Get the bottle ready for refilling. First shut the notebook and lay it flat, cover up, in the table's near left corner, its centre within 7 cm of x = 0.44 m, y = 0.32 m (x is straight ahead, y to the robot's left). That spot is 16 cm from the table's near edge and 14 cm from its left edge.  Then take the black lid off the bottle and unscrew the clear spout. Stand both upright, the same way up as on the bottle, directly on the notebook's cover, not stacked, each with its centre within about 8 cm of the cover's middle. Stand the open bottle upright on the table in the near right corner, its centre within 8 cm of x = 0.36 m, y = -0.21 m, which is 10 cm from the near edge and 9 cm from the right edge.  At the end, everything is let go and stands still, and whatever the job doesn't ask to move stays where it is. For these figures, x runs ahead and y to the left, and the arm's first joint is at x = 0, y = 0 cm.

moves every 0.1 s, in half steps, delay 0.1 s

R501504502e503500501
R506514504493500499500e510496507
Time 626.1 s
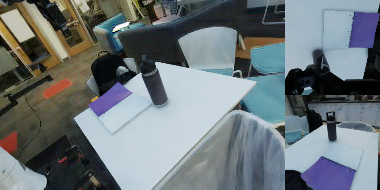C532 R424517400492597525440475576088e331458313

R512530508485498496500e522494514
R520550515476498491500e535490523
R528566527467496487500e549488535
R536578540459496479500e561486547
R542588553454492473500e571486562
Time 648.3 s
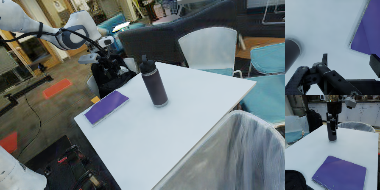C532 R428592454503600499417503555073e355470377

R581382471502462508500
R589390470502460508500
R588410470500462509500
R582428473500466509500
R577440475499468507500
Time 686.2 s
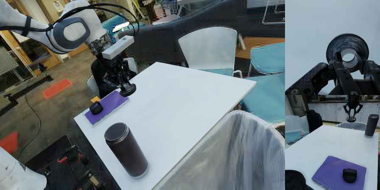C532 R450588409512599494441502419030e365460348

R417622711503504505490e543574645
R373648724504504509490e533592657
R337664719506504513490e520606656
R374628660506506513490e514586617
R347638655505506515490e505596615
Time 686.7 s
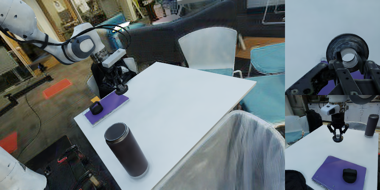C532 R426609452510599497442504418030e370472374

R341634633504508518490e500596604
R344624619504510518490e496592592
R375602587503510516490e496578572
R427570552501508511490e501554546
R473542522502508508490
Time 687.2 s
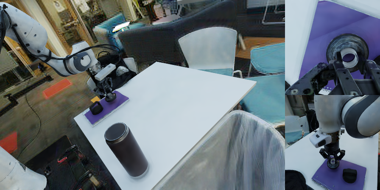C532 R398628474503600499442501419030e367485390

R497524508501508506490
R501516502501508506490
R497516499501506506490
R494518496499506507490
R492518497499506507490
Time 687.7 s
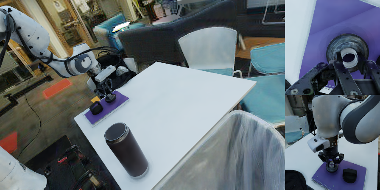C532 R397630476503600500441501420030e367488393

R491514500500504504490
R492508502
R495502503
R496498502
hold
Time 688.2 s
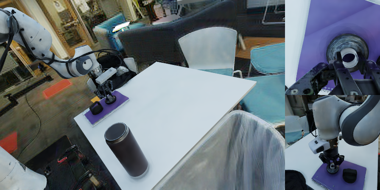C532 R396633476500600499439500421030e368489393

hold
hold
hold
R502498499500500500526
R502498499500500500526
R499498498500500500526
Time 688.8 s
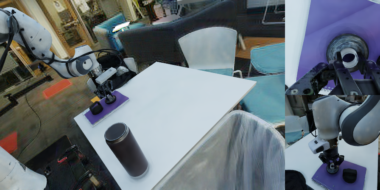C532 R396633476500600499439500421034e368490393

R499498498500498500518
R499498498500498500508
hold
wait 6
R501478497
R501458497
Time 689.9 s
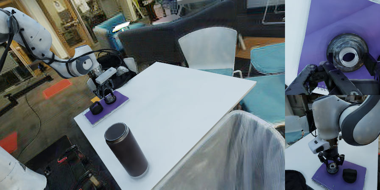C532 R396633476500600499439500421056e368489393

R500422496
R499392489
R502374475496500502513
R504364465495500503513
R508366455495500503528
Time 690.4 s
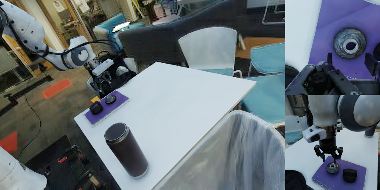C532 R397618479501600502439502421064e367482388

R511370448495498503519
R505412454495498503518
R498452461495498503508
R493486470495498503500
R489506476493498503500
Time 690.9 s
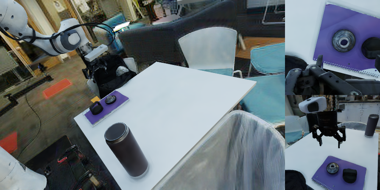C532 R400598475502600502439503421088e364472377

R492508482493500503500
R493506485495500503500
R496502491
R497500495
hold
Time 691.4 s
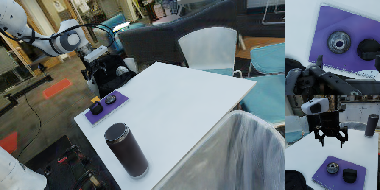C532 R399599472501600500439500421088e364472377

hold
hold
hold
hold
hold
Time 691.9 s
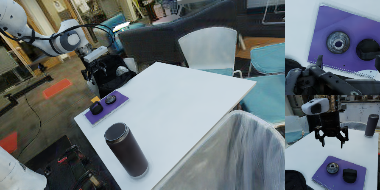C532 R399599472500600499439500421088e364472377

hold
hold
hold
hold
hold
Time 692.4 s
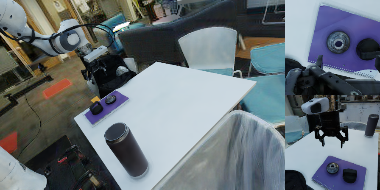C532 R399599472500600500439500421088e364472376

hold
hold
hold
hold
hold
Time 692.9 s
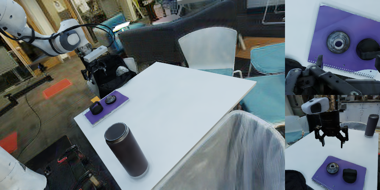C532 R399599472500600500439500421088e364472376

done
